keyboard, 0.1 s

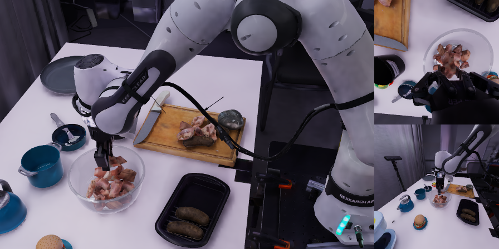R -233 864 821, 0 100 0, -3 0 -100, 47. Camera 970, 0 66 75, 100 0 0

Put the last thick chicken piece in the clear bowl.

> f4 x39
